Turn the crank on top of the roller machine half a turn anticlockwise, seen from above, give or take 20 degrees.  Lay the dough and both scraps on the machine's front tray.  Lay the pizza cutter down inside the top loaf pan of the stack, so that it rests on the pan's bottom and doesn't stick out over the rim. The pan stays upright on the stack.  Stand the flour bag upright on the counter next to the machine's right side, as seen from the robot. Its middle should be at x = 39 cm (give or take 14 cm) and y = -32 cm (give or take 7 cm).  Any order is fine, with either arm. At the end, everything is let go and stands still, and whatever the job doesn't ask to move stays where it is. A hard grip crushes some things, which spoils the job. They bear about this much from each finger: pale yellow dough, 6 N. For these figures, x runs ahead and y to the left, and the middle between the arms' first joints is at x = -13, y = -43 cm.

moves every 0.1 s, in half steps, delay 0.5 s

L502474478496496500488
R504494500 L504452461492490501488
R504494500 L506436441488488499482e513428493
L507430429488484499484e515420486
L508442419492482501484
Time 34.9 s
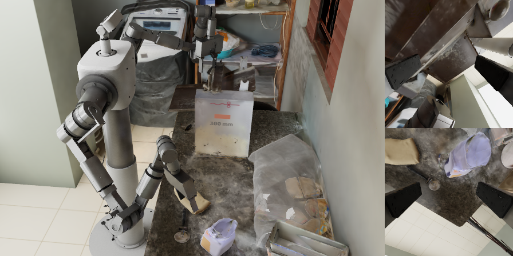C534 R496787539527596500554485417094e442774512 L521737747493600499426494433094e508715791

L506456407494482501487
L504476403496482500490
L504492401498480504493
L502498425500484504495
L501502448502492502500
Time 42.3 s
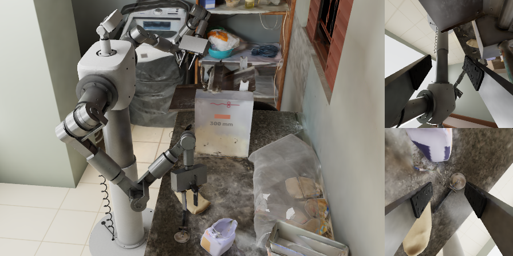C534 R497817564502593464417481447052e441786560 L490735746463571441583497444055e476733824

R483516532472524483500
R486510524476516486500
R490506517483510488500e505496510
R495502509491504493500e508498495
R496500502
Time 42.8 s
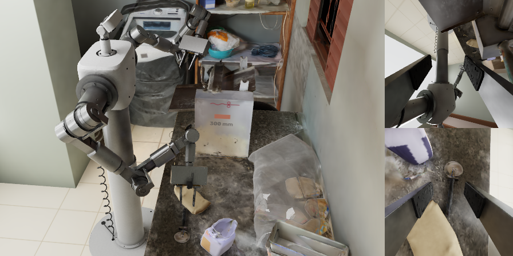C534 R493825575494580441401489495051e437785580 L490735746463571441583497444055e476733824

R502500500
hold
hold
hold
hold
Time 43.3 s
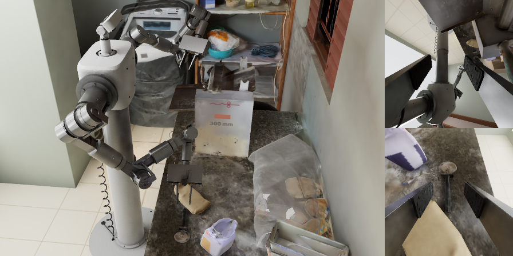C534 R489828580494570429400499507051e435784587 L490735746463571441583497444055e476733824

R499522490502498500500
R500544482
R498554478500496502493
R498554480500494502493
R498544484e499510474
R499536490e506506477
R501530492
R500526496
R500514498500500500468
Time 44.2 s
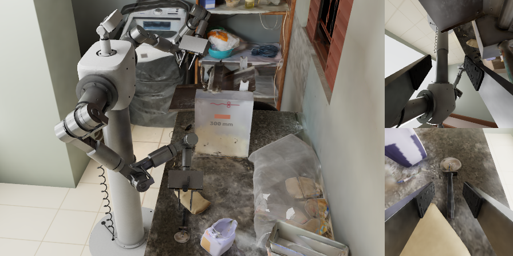C534 R490836576497571429400500504046e434786584 L490735746462571440583497444055e476733824

R500502500500500500469
R500500500500500500486
R500500500500500500486
R500500500500500500486
hold
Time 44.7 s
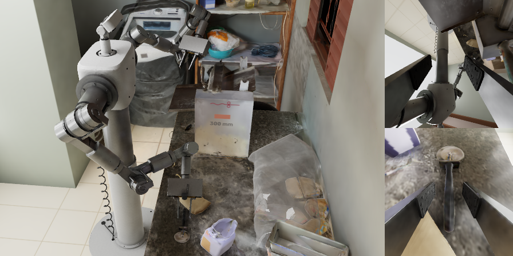C534 R490845574497571429400499504037e433787581 L490735746462571440583497444055e476733824

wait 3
R500492500
R500484500
R503462492492504497490
R504442485485508494490
R513432474481510490490
R519428470479512490490e547482489
R512458483487508495490e535486488
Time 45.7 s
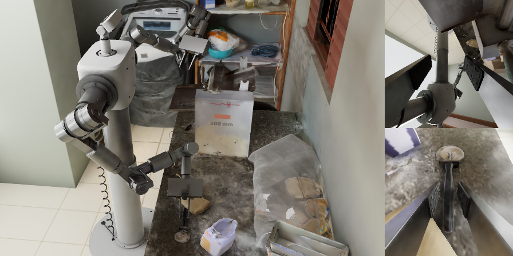C534 R490845574497571430400499504028e433787581 L490735746462571440583497444055e476733824

R508488495
hold
hold
hold
R516460482494502499490
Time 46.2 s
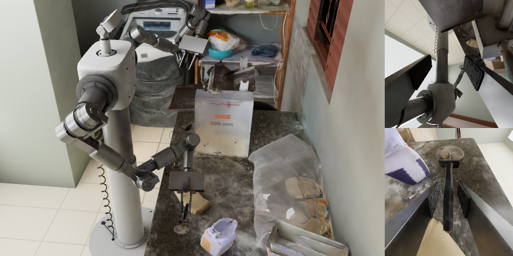C534 R492829569495561421401507511028e439785580 L490735746462571440583497444055e476733824

R534420462490504497490
R550412457492500499490
R556418456496494500490
R563426453500486502490
R570434454504480504490
R578446456506472503490
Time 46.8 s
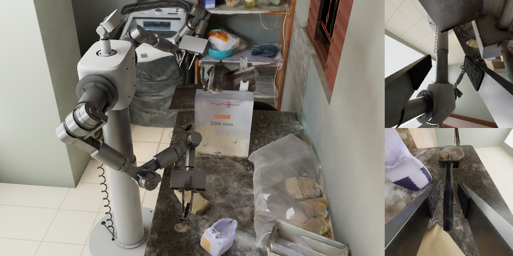C534 R494824566494557418401507512028e443783578 L490735746462571440583497444055e476733824

R584456457509464505490
R588472457511458507490
R594482458511454507490
R594490460509450507490e499498430
R592494460509448507490e494500426
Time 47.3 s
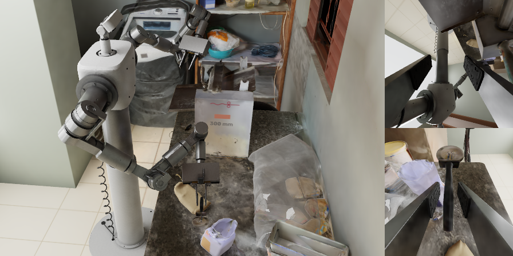C534 R511804554503557418400505499028e456777566 L490735746462571440583497444055e476733824

R592498458509448507490
R592500456505448506490
R590496454502450504490
R587492451502450502490
R577486450502456498490
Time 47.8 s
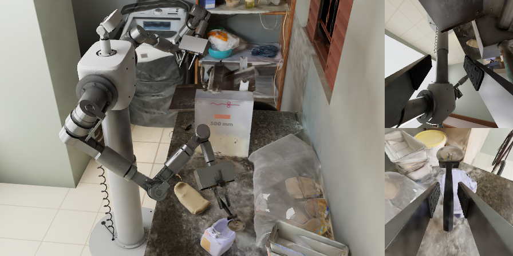C534 R537797543532566432410499456028e460774548 L490735746462571440583497444055e476733824

R565484453502462496490
R547488465500474496490
R533492470500484496490e487498475
R517496486500492498490e491502493
hold
